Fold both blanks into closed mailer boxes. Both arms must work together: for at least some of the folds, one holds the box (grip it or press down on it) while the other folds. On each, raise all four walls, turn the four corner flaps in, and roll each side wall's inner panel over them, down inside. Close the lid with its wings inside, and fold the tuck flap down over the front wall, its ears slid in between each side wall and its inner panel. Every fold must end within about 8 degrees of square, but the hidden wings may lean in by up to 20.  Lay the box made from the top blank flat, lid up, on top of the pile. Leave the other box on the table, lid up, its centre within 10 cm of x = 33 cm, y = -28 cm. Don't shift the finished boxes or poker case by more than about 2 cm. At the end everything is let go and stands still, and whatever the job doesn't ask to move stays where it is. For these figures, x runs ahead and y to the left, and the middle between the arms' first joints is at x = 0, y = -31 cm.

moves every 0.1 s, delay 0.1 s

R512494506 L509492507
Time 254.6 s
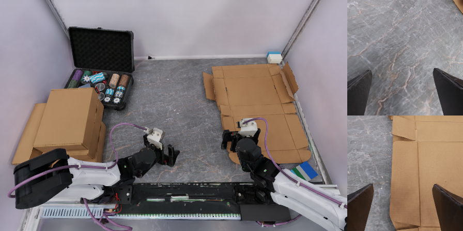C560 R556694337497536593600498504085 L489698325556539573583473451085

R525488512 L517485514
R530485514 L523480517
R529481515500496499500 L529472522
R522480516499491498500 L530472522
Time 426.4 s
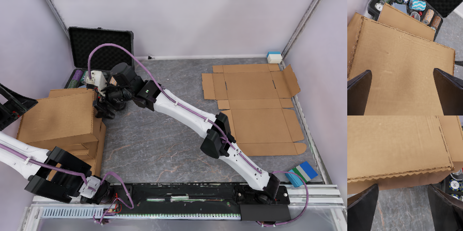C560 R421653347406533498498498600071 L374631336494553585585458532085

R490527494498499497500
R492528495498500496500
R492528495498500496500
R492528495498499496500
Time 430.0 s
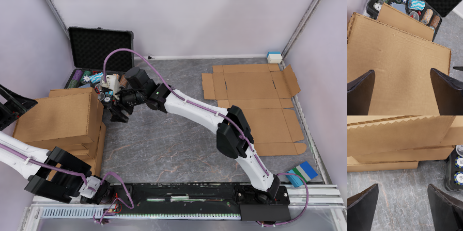C560 R434660347408538499501504600071 L375631337497553585586458530064

R528498512502505499500 L525496506496505505500
R530500515502506499500 L525494503495503506500
R533502517502508498500 L525494502495503507500
R542504518502510496500 L530494506494505507500
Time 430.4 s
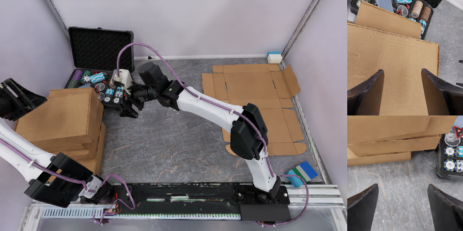C560 R444657350408538504506503600071 L385630342504555583589461522051

R532500517502509497500 L522496503495503506500
R533497518503509498500 L520495502495502506500
R535500518502509497500 L521496503494502507500
R543507518501510495500 L528496506494504507500
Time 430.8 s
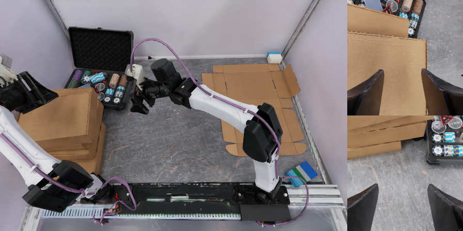C560 R455655354409539512515503599071 L394629345510559580592465515051

R534507517501509496500 L520496503495502507500
R535508516500511495479 L520501503495499506475
R537511513499512495479 L523504505495498506475
R544515513498515494484 L533506510495499507481
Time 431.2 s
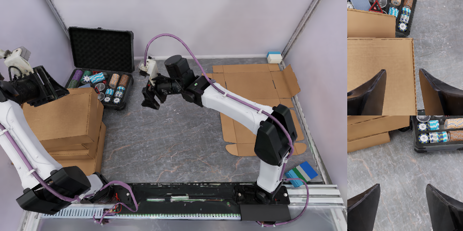C560 R467654358412541522525502597052 L405629349515564575595469508027

R536514512498513495500 L523505508497497506500
R537510515498515495500 L517508510498495506500
R537511515498515495500 L516511513498494506500
R544516514496517494500 L523512517497496507500
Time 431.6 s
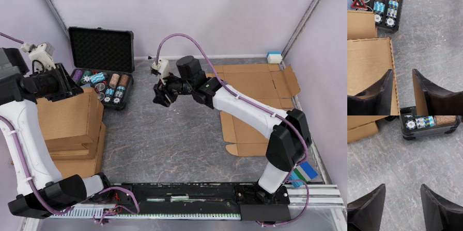C560 R477654361416544531535501594051 L416630351517567572596472504026

R537515513497514495500 L518508515499496506500
R539514514496515495500 L515507517499495506500
R540516512496515494500 L515510520499494506500
R546519513494517493500 L524513524497496507500
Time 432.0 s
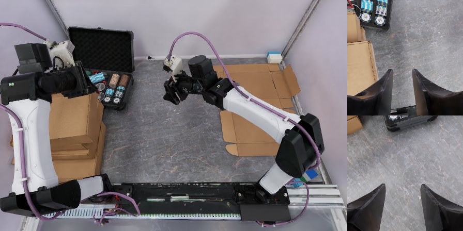C560 R487654364421545541547501588051 L427632354518570569597475500026

R539519510495514494500 L517510521499496506500
R540518511495515494500 L515509522499495506500
R541520509494515494500 L516504524501495506500
R547521511494517493500 L525503526501496506500
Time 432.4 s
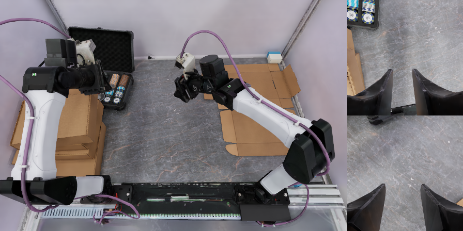C560 R498654368428547551558501581051 L437636357519575563597478498026

R540519510494514494500 L521501524502497505500
R540519509494514494500 L513510524501495504475
R541520508494515494500 L507518525500494503475
R547523509493517493500 L509525528499494502484
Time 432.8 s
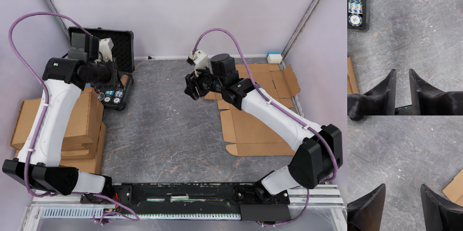C560 R511655371437550559569501572051 L447640362519578559598480496000

R540521507493514493500 L509524525499496502500
R540519508494514494500 L510530525498496502500
R542520508493515494500 L510533525497496502500
R548521509493517494500 L514537526497496502500
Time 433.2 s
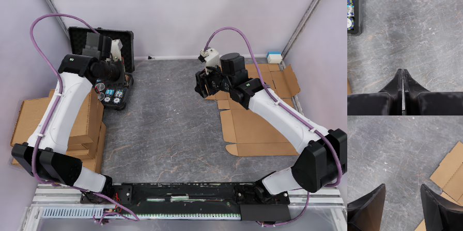C560 R521656374446553565577501563051 L452647367520581556598479496000

R541520507493515494500 L510532523497497502500
R541522503493513493500 L511534522497497502500
R542524500493511491500 L511533523497497502500
R549526500493511490500 L515537525496497502500
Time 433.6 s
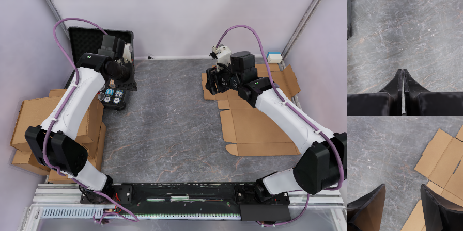C560 R532657377456555571585500553051 L457656372520584550598479497000

R542524500494509491500 L512532522497497502500
R542524500494508490500 L507530520500497502500
R543525499494508489500 L503525519504497501500
R550525500493509488500 L503528519506497501500
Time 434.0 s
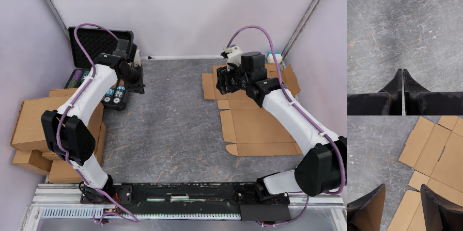C560 R544659378466559573590497544051 L462667376520588544598479498000

R542523499494508489500 L501527515504497502500
R541523498494508489500 L502531515503497502500
R541524497493507489500 L502532517503497503500
R549525498493508489500 L502538517503497503500
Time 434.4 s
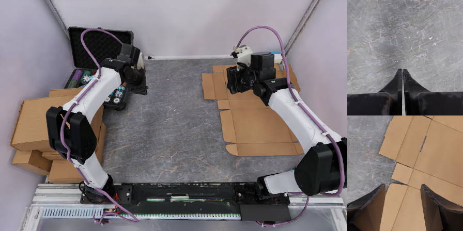C560 R556662379477562575593491536051 L464674379521587545597478498000

R542523498493507490500 L500532514503497503500
R542524498493508490500 L500533514503497503500
R541525497492507489500 L501532515504497502500
R547527498492508489500 L502536517504497502500
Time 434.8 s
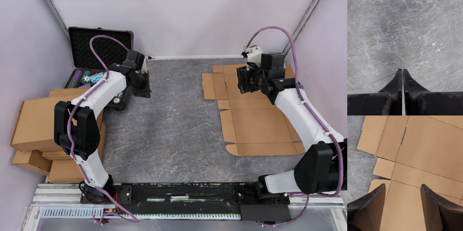C560 R567662380486563576595487529051 L466682381521587544597478498000

R541527497492507490500 L500532513503497503500
R541529498491508490500 L498522510503497503500
R541531498490507490500 L495510508504496503500
R548533500490509490500 L494504507505496503500
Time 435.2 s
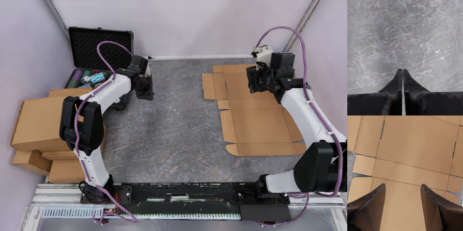C560 R579664380497564576596480521051 L468690383522587544597477497000

R541531499490508491500 L493504505504496503500
R541528500491508491500 L493505503503497503500
R541526501492507491500 L493503502502497503500
R548526502492508490500 L496499503502498502500
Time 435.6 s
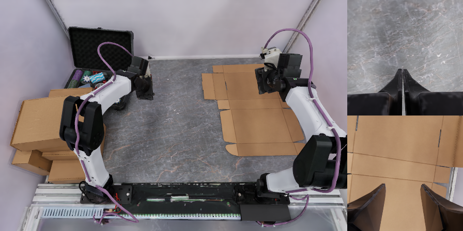C560 R591667380507568573596475514051 L467692384519587546598479499000

R541523503493508491500 L497497503
R540523505494506492500 L499497501
R540523507495503492500 L500498500
R541523508496502493500 L500498499
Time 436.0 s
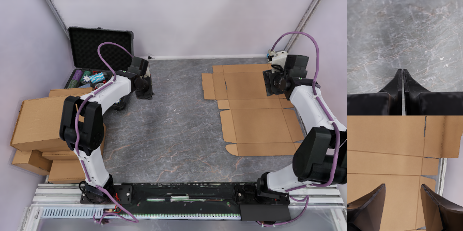C560 R602672380516570570595470508051 L466692385517586548598480500000

R547525507496503493500 L500498499
R545525508496502493500 L500498499
R539524509497501494500 L500498499
R541526509496501494500
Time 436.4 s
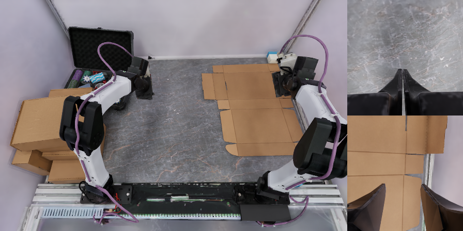C560 R614676380523570567594466504051 L466692385517586548598480500000

R540524509497501494500 L500498499
R539522509497500495500 L500498499
R529516509498499496500
R524513510499499496500
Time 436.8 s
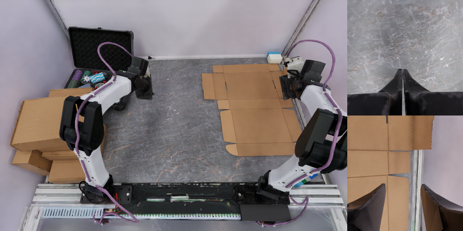C560 R627682380529571564592462501051 L466692385517586548598480500000

R520512511499498497500
R520513510498499497500
R520515508498499498500
R518514506498500498500
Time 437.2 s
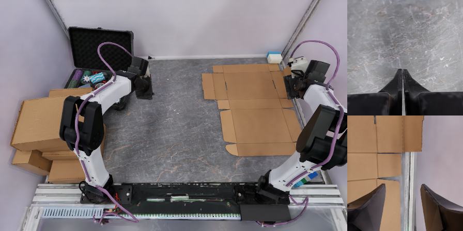C560 R631683381530570565592460501051 L466692385517586548598480500000

R515513506498499498500
R514513507498499498500
R514513507497499498500
R514514506497499498500
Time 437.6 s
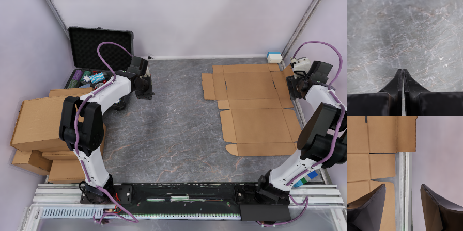C560 R634684382532570564591458500051 L466691385517586548598480500000

R512513505
R509512504
R507511504
R505511505
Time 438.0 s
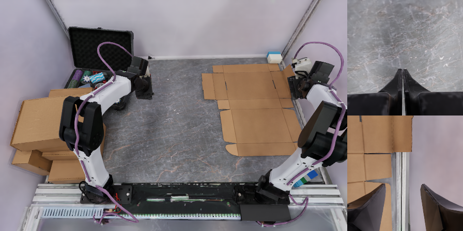C560 R636685382532570564590457501051 L466691385517586548598480500000

R505511505
R504510504
R503507501
R501502500
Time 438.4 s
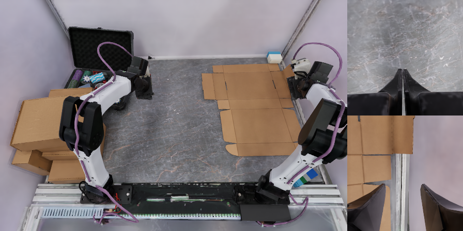C560 R637688383532571563590457502051 L466691385517586548598480500000

hold
R500498501
hold
hold
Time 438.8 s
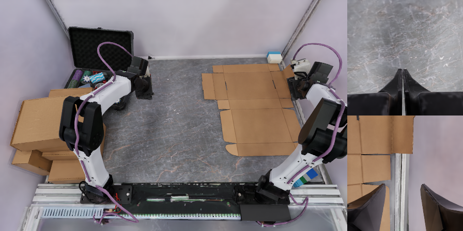C560 R638688383532571563590457502051 L466691385517586548598480500000

hold
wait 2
R504507512501501501495
R509515524501501501495
R510516525
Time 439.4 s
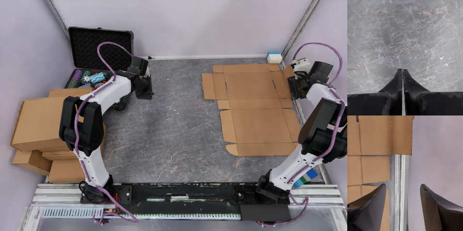C560 R639688384532570563590457502048 L466691385517586548598480500000

R510521528
R508520526500501502500
R509514528
R505517520
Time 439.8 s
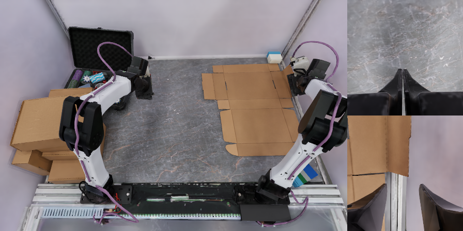C560 R643693393532571563590457502047 L466691385517586548598480500000

R500520510
R498516504
R497515504
R496516503
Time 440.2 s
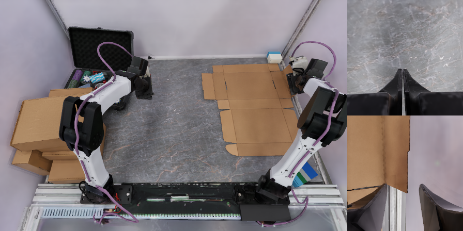C560 R645698397532570563590457502047 L466691385517586548598480500000

R496517503
R495518502
R493516500499501504470
R491514499499501505470
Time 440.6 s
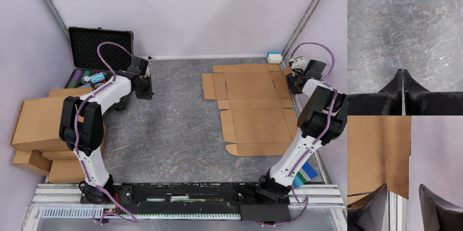C560 R645700398533570564590457501043 L466691385517586548598480500000

R489513499499501507478
R487514498499500508500
R487515498498500509500
R487515497498500509500
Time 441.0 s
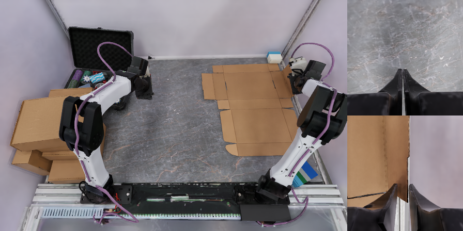C560 R645700399531569565591459500017 L466691385517586548598480500000

R489514497497501508482
R491512496497501506482
R492511496497501505490
R494511494496501504500
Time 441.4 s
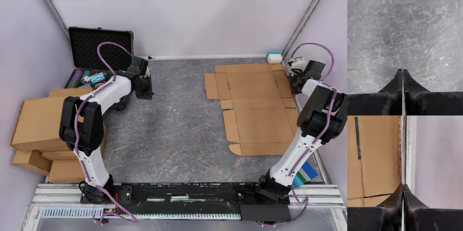C560 R643701399527570566593463501001 L466691385517586548598480500000

R494511494497501504500
R495510495497501503500
R495509495497501503499
R495509495497501503499
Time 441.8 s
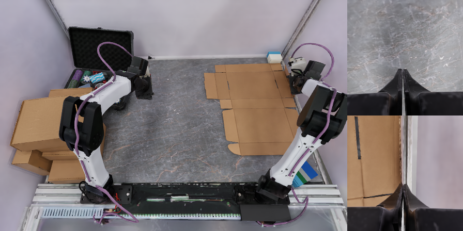C560 R643702399527571566593464500001 L466691385517586548598480500000

R496508495497500502499
R496508496497500502499
R496507496497500501499
R497506496
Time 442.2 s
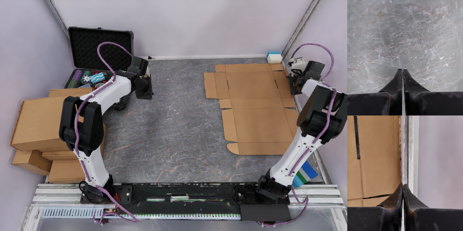C560 R642702399527571565594466499001 L466691385517586548598480500000

R497506496
R497506497
R497505497
R498505497
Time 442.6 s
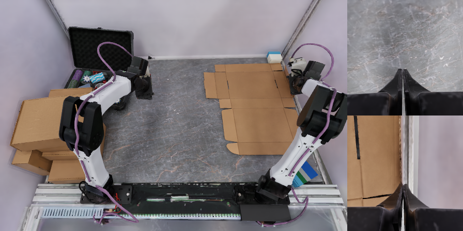C560 R642702399527571565594466499001 L466691385517586548598480500000

R498505497
R498504498
R498504498
R498504498
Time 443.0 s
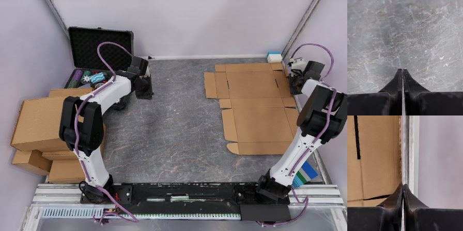C560 R642703399527571565594466499001 L466691385517586548598480500000

R498503498
R498502498
R499502498
R499501498
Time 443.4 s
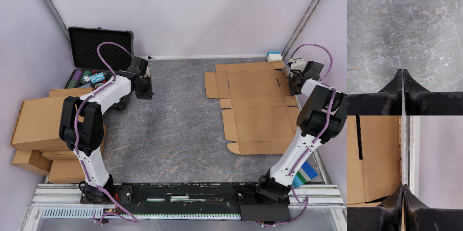C560 R642703399527572564594466499001 L466691385517586548598480500000

R499501498
R499501498
R499501498
R499501498
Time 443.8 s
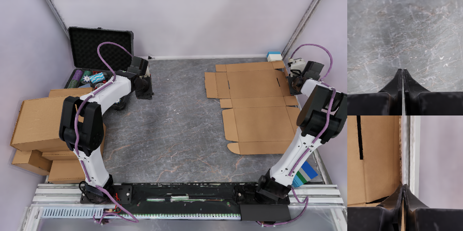C560 R642703399527572564594466499001 L466691385517586548598480500000

hold
hold
hold
hold
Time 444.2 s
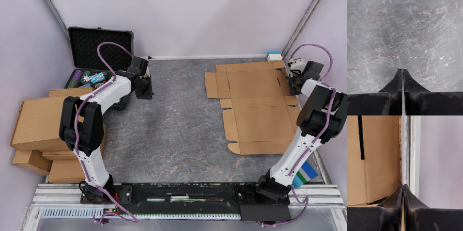C560 R642703399527572564594466499001 L466691385517586548598480500000

hold
R496496499500501500499
R493492498500502501499
R481490498501503500499
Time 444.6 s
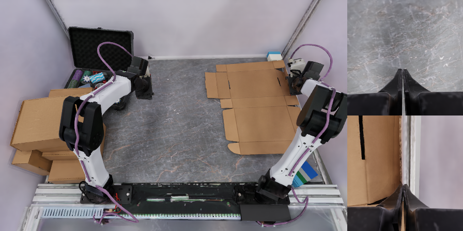C560 R642704398527572564594466500001 L466691385517586548598480500000

R470487498502505500499
R458486496503505500499
R447486498505504503499
R439489500505502506499
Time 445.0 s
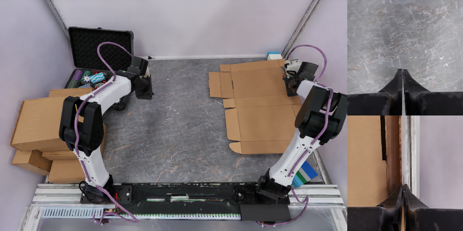C560 R636702395534572561592461495002 L466691385517586548598480500000

R438492500505501506499
R449491497505503504499
R456492493505505503499
R470491497505505503499
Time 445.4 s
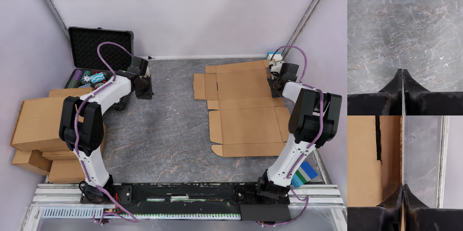C560 R617702393530573561593463498001 L466691385517586548598480500000

R469492496505504503499
R467492495505504503499
R459492491505504503499
R465492494505504503499
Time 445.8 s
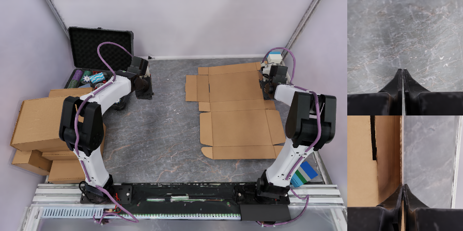C560 R607702390531573560593463497001 L466691385517586548598480500000

R465492494505504503499
R466492493505505503499
R459493490505505503499
R465493493505504503499
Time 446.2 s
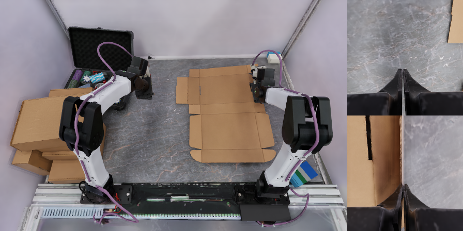C560 R596702387532574560593463496001 L466691385517586548598480500000

R464493493505504504499
R465493493505504504499
R458494490505504504499
R464494493505504504499
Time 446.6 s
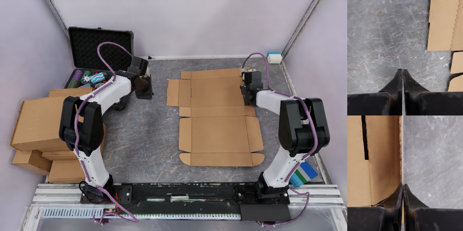C560 R587702383533573559592462496001 L466691385517586548598480500000

R462494493505504505499
R462494493505504505499
R455494491505503506499
R463494495505502506499
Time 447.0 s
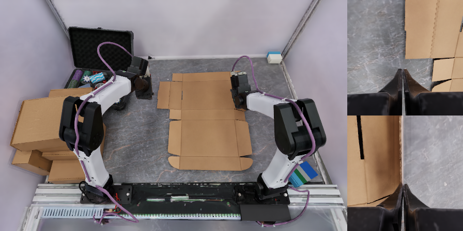C560 R576702380535573559592460496001 L466691385517586548598480500000

R464494496506502506499
R468494498506502507499
R465495499506502507499
R465495500506501508499
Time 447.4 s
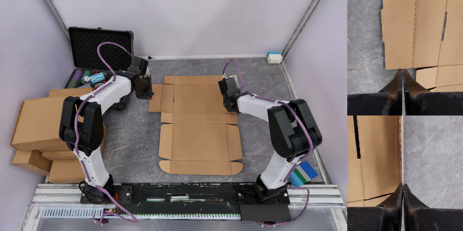C560 R566702376535572559591458497001 L466691385517586548598480500000

R472495504506501508499
R474495507506500509499
R475496509506500509499
R474496510506499510499
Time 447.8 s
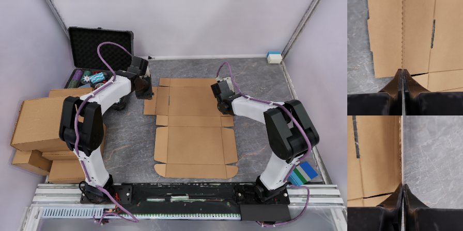C560 R562702374536572560590457498001 L466691385517586548598480500000

R473496511506498510499
R473496512506498510499
R472497513506498510499
R471497513506497510499
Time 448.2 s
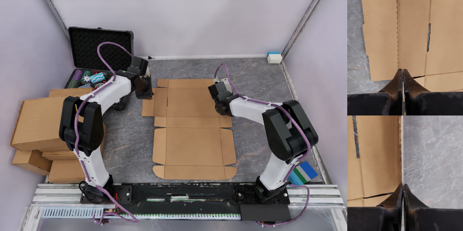C560 R560702372535572560590457499001 L466691385517586548598480500000

R473497514505497511499
R475497515505498511499
R477497516505498511499
R477497516505498511499
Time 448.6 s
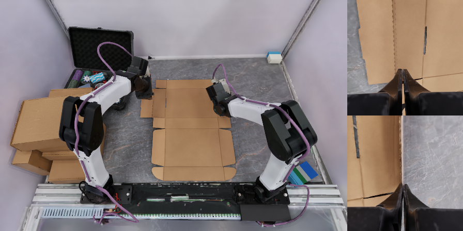C560 R558702372535572560590456499001 L466691385517586548598480500000

R477497515506498511499
R477497516506498511499
R477497516506498511499
R478497515505498511499
R478497515505498511499
R478491515505498511499
R477485516506498511499
R477485515506498511499
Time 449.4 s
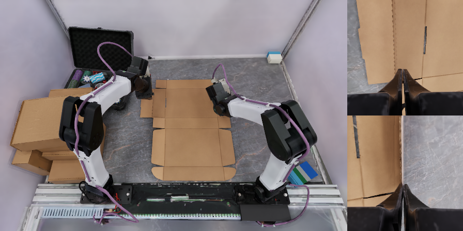C560 R558702372535572560590457500001 L466691385517586548598480500000

R479486516506498511499
R481486517507499510499
R481486517507499510499
R482486518507499510499
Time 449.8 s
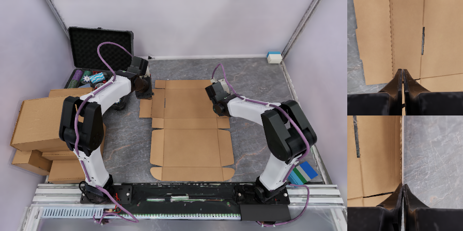C560 R557702372534573559591458500001 L466691385517586548598480500000

R482486518507498509499
R484486517507498508499
R489487515507499505499
R494488514507501503499
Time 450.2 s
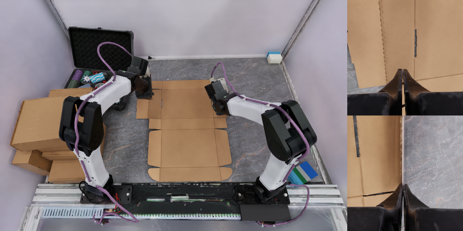C560 R554702372527576559593464503001 L466691385517586548598480500000

R499488512507502501499
R501489512507502500499
R503490510506503500499
R503491509506503499499
